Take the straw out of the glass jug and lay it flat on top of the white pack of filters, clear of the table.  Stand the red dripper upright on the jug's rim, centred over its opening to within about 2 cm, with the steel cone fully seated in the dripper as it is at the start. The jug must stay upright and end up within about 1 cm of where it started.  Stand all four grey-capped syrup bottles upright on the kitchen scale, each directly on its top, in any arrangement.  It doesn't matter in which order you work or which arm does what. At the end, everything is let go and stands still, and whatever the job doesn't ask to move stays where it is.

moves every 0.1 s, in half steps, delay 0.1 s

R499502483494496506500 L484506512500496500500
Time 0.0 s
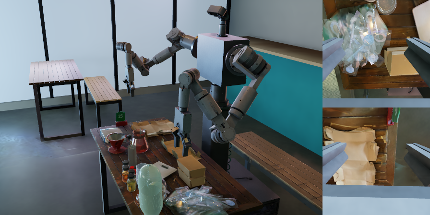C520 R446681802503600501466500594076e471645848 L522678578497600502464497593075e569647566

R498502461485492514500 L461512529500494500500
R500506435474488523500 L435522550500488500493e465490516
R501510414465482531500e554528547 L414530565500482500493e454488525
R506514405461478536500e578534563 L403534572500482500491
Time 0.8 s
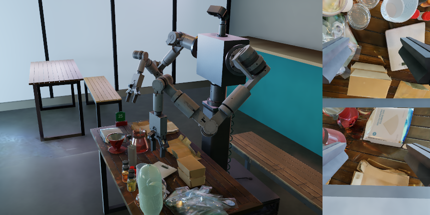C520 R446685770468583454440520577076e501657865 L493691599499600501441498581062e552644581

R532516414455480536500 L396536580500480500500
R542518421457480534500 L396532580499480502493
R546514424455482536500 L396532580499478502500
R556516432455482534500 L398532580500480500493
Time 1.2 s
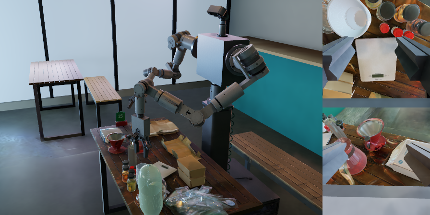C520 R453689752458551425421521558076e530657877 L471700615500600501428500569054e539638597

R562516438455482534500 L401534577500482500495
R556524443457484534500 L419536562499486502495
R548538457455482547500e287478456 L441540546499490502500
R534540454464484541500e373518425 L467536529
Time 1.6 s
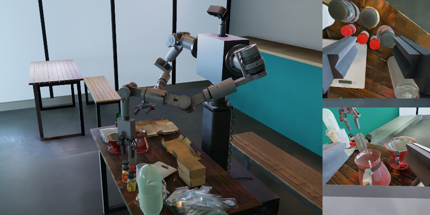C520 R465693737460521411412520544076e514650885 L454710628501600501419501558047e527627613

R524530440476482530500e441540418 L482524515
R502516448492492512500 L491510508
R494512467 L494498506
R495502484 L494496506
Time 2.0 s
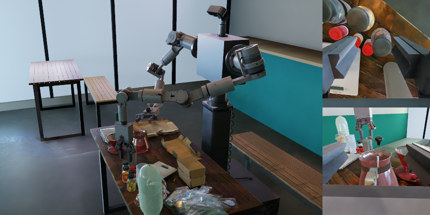C520 R469701728466503406407510534076e500654873 L452715629501600500418501557047e525623619

R499494491e508506496 L496494507
R500494494e509506499 L494494506
R499494496 L494496504
R499492496 L497496503
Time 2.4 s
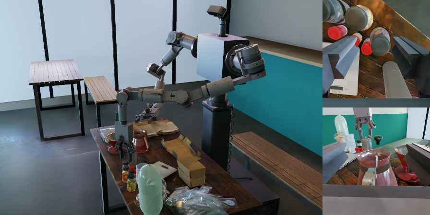C520 R468701727466503406407510534076e500655872 L451715629501600500418501557047e525623619

R499492496
R499496497
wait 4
R497498489500500500489 L500500513
R495498477500500500489 L498498527
R492496468498500499476 L498518518
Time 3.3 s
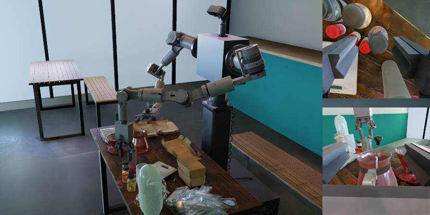C520 R468701726466503406407510534068e500656871 L451715631501600500418501558047e525622620

R490494461497500501486 L501540504
R488500465499500502475e511520472 L499536502
R491508470500500500486e514518475 L499524502
R495516484499500502480 L502514501501498498460
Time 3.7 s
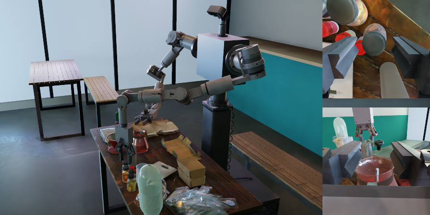C520 R465700718465502406407510535035e500659866 L451721633501600500418501557047e524621624

R500524494500500500491 L500504500500498500460
R501516498500500500494 L499498502500500500466e502504494
L500498500500502500473
L498498499500500500473
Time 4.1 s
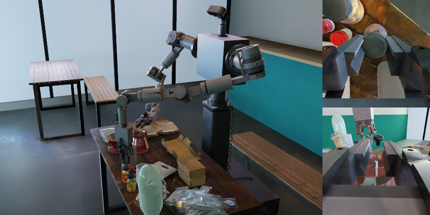C520 R465704717465502406407510535019e501661863 L451722634501600500418500557027e523619626

L501502498500500500473
Le502504492
hold
hold
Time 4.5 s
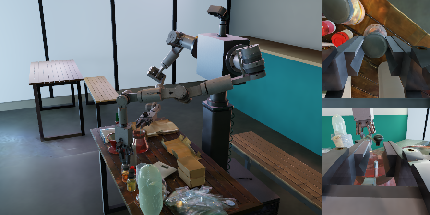C520 R465704717465502406407510535019e501661863 L450721634500600500418500558027e523619626

hold
hold
hold
hold
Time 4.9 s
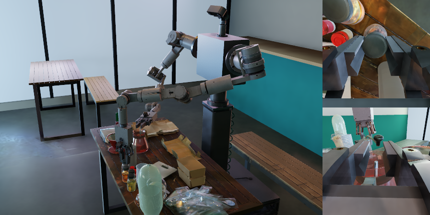C520 R465704717465502406407510535019e501661863 L450721634500600500418500558027e523619626

hold
hold
R500506500 L497480501
R500514500 L497460501
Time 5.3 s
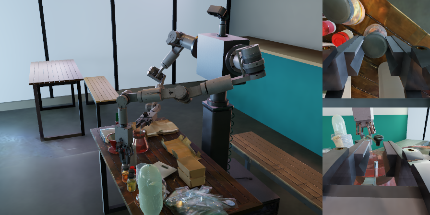C520 R465704717465502406407510535019e501661862 L451721634501600500418501558027e523619625

R500516500500500500495 L496430501
R500514500502500501495 L494404500
R500508500502500501483 L524426529500514500490
R501502498500500500487e515506499 L556454560500530500490
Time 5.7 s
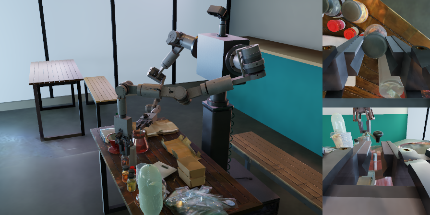C520 R465707717465502406407510535009e501662861 L450705635500600500420500559027e524621621

Re516506501 L591488557501538498490
L612514538501542498490
R500480506 L618516524500542500490e562582451
R500458513 L621516510498540499490e562570446
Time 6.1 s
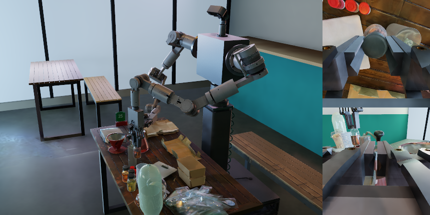C520 R465706716466502406407509534003e503662862 L469701646500600501440499580027e533636616

R500444521 L608532504499536497490
R497434528 L594544503501530498490
R500426540 L554552503500514500490
R498420550 L516558501
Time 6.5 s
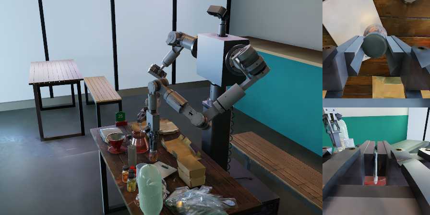C520 R466693721466502406407510534003e503657871 L490709648501600501461500592027e545648608

R497422541 L503544499
R497420528 L501528498
R499438516 L501514498
R499462510
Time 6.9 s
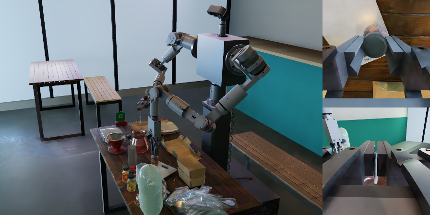C520 R465676728466502406407510534003e504649882 L491716648500600500461500592027e549651607

R498482506
R497496501 Le496494492
Le496494492
hold
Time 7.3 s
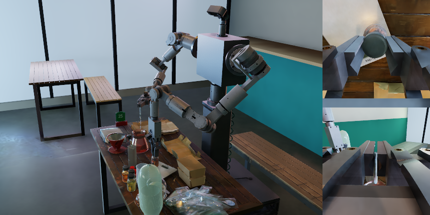C520 R466673729466502406407510534003e505648884 L491717647500600500461500592027e549651606

hold
hold
R485500514494508492498 L499500502500502500519
R470500528488514484498 L500498500500502500519
R449502548480524472498 L500476500500500500518
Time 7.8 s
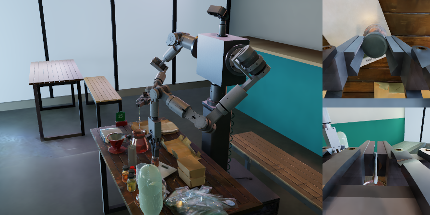C520 R463673731462501407408514537003e507648884 L491717647501600500462500592034e548651606

R430502566474532464498 L500456500500500500506
R427510571469536458498 L471446480500512500500
R427518571468538456498 L442442460500524500500
R433530564468538456498 L412468440500534500500
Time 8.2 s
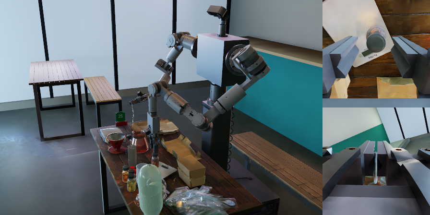C520 R448674744441497419428547551003e519652884 L488708645501600500468500595045e544646605

R438540560468538456498 L395496428500542500500
R444550555468538456498 L393506427500540500500
R448558550469538454498e593542434 L394504430500540500500
R454570544468538456498e596542418 L410506439500532500500
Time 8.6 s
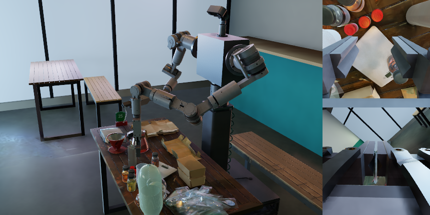C520 R434683757420504440465578552003e536659875 L466708630502600500500500600045e533632601

R459580541466540455498 L423504452501526503500
R462586538467540453498 L452512472501518503500
R465588535466538455498 L475516486500508500500
R468588534466538457498 L489510494
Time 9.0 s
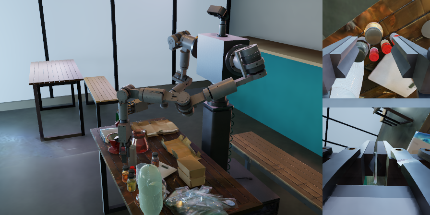C520 R425700766410521463507593535003e554667854 L453710620501600500517500599045e526621605

R468588534467538458498
R479584520474526469498
R487576508483516480498
R492552504494508492498
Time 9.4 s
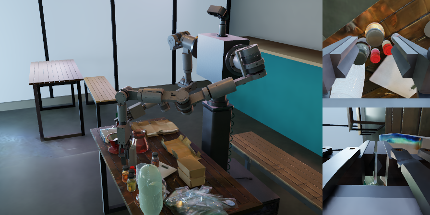C520 R420719772411539477537592512003e559670834 L453711619502600500517500598045e525620607

R497534501
R499516502
hold
hold
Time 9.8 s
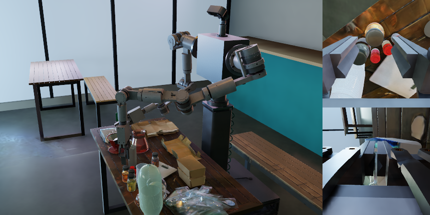C520 R419726773411541479540591509003e558671832 L452711619502600500517500598045e525620607

hold
R500498500500500500514 L500516500
R500498500500500500512 L500532500499498502500
R511484512500500500518 L502538501
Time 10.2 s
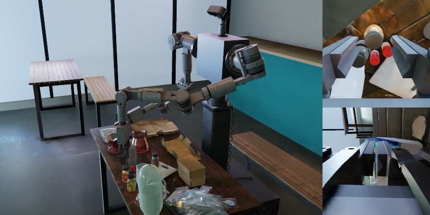C520 R419726773411541479540591509009e558671833 L451712620501600500518500598045e525620608

R523470520498500499510 L503542499
R521470494488514477511e495502496 L500532500
R512472462482526458507e452518455 L500522500
R508480431474532445506 L500512500500500500460
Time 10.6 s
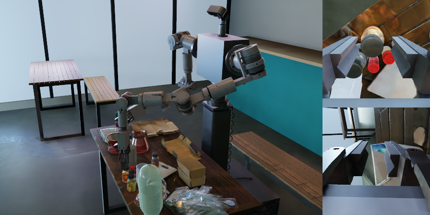C520 R421720775414548485548588504025e558671830 L452720620500600500517500599045e525622610

R499480418471532446500 L500504500500500500460
R498478422473534447500 L500500500500500500467
R497478419475532448500e383476355 L500500500500500500470
R494474420477530448505e374458362 L500500500500500500470
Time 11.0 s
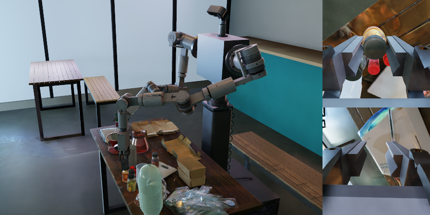C520 R423716757441580492578554469028e535670800 L452721620500600500517500598030e525622611

R494472422477530448505 L500500500500500500470
R496474423475532448506
R495472418477532448500
R494472422476532450505e396396405
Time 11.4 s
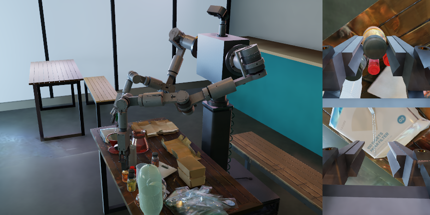C520 R422712744470595489581520445033e513658778 L452721620500600500517500598030e525622611

R495472425476530450500e401388422
R498472422476530450500
R493472424476530450500
R491476436480526458500
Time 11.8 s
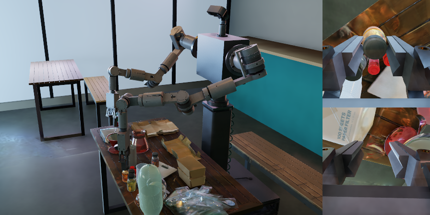C520 R421708728503597476564480426036e491637765 L452721620500600500517500598030e525622611

R496486448484520465500e422418506
R495494463488514479500e451438503
R503506472492506487500
R501506485497502495500
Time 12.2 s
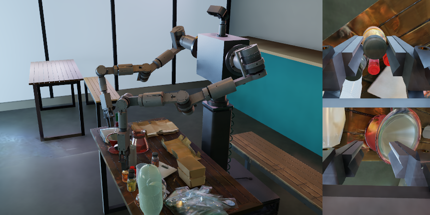C520 R421706719520591465547459421036e475622766 L452721620500600500517500598030e525622611

R501500496
hold
hold
hold
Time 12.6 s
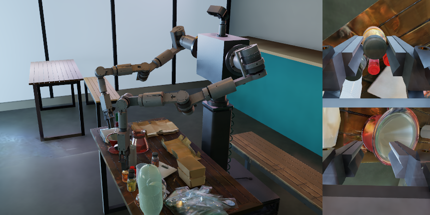C520 R421706718521591464545458421036e474621767 L452721620500600500517500598030e525622611

hold
R508520490 L497478501
R516542484498500499500 L497456503
R519552481 L497418503
R515552480e497496501 L495388503
R509540484e494490500 L533418515500510500490
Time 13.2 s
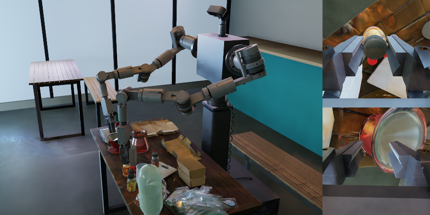C520 R423715715521591463545458421036e475623768 L452709621501600500518500598030e526621606

R508530488 L579456523500518500490
R505514491498500499464 L610500525500522500490
R501504498500500500464 L623530523500524500490
R500500500500500500477 L628540527499524497490
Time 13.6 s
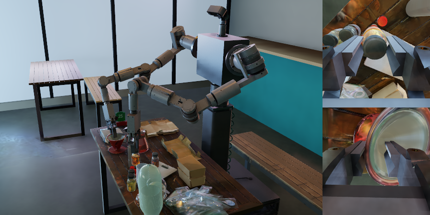C520 R425720712522590463546457422020e474623768 L468700627500600501531500595030e533630595

R500500500500500500487 L628540527499524497490
R500500500500500500487 L621536529501526498490
R500500500500500500487 L615536527501524498490
L585538517500516500490
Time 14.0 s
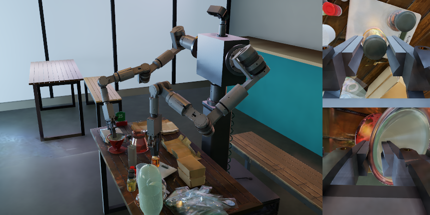C520 R425720712521590463545457422015e474623768 L494708633500600500548499588030e547644589

L555544512500510500490
Re497490497 L526536504
Re497490497 L506528500
L501516498
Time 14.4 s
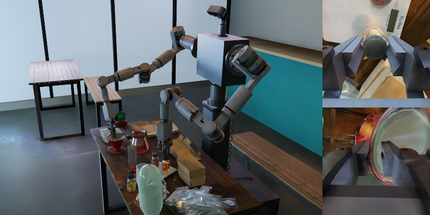C520 R425720713522590463545457422015e474622768 L505716636501600500554499584030e556650587

L501504498
hold
hold
hold
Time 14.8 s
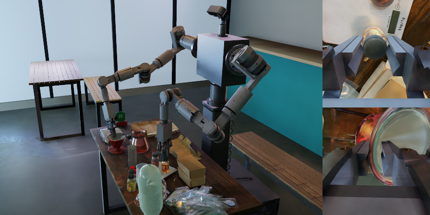C520 R425720713522590463545457422015e474622767 L504717635501600500554499584030e556650587

hold
hold
R503478499 L500500500500500500516
R506454500 L500500500500500500516
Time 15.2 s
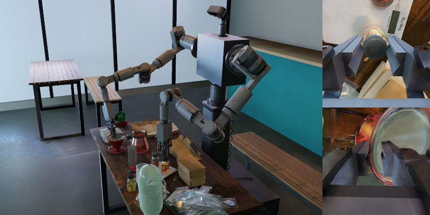C520 R425720713521591463545458421015e475621766 L504717635501600500554499584031e556650587

R515418501 L500480500500500500515
R520390502 L500462500500500500506
R523378501 L475446494500504500500
R525372502 L452436486500510500500
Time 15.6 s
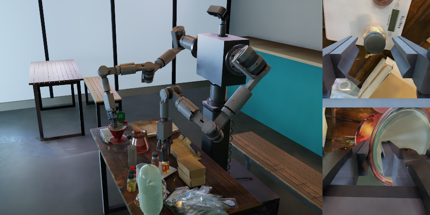C520 R428701713522590463545457421015e483618758 L504712635501600500555500584045e554648587

R563412508 L419464478500518500500
R601454514 L394496472500522500500
R619490516 L391504460500522500500
R620508518e589604518 L392504450499524502500
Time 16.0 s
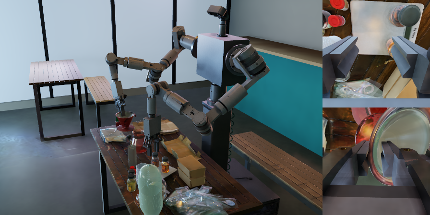C520 R443684716521590463545457421015e495621751 L485706629501600500567499574045e543638587

R586528515 L407506438499522502500
R554540509 L417504431500520500500
R525534506 L436506437500516500500
R508528502 L451508450500512500500
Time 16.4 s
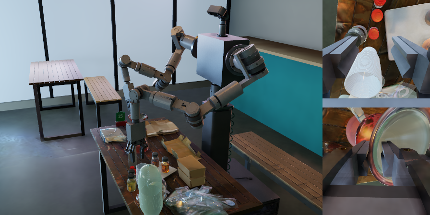C520 R459690718522590463545457422015e508637755 L467708615501600500579499562045e535628588

R500514500 L470514469500508500500
R500504500 L484516484
L493512496
L498502499
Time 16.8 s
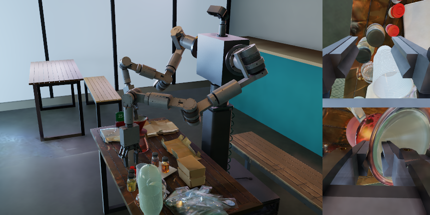C520 R460692718522590463545457422015e509639756 L461711609501600499582500558045e532625589

hold
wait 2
R499500502500500500522 L501518503
R499498502500500500522 L503534503500502500500
R495478509500500500519 L504540501
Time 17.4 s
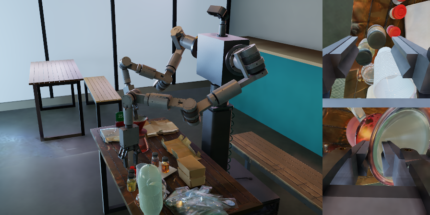C520 R460692718522590463545457422031e508638756 L460714610500600500582500557045e532625591

R491458516 L502542501
R479440539500500500508 L502534501
R472430560500500500508e458458486 L500524500
R468452572500502500523e460464493 L500512500500500500460
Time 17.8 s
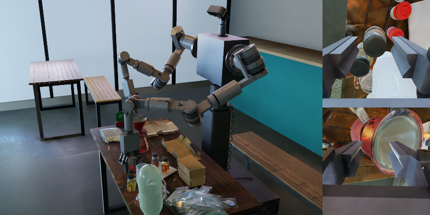C520 R457682724522590463546457422039e504636756 L460720610500600500582500557045e533627592

R471474577500502500518 L499504502500500500460
R475486570500500500523 L500502500500500500467
R478490560500502500513 L500500500500500500471
R485494541502502501512e480484502 L499500502500500500471
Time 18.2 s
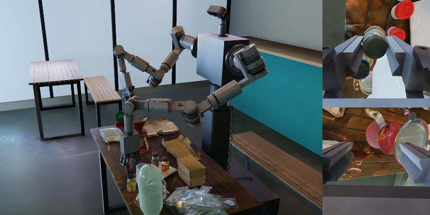C520 R451676739522590463545457422065e495632757 L460721610500600500582500557030e533628593

R491496529502500501506e490480492 L500500500500500500471
R496496513
hold
hold
